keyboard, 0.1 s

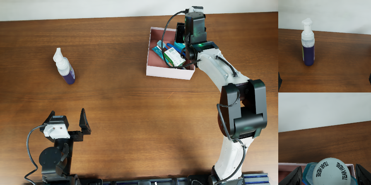R 196 759 572, 6 57 82, 100 0 -7, 61. L -230 736 213, -3 14 99, 99 -9 4, 98. Camera 910, 0 93 36, 100 0 0

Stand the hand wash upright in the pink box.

R> r5 s9
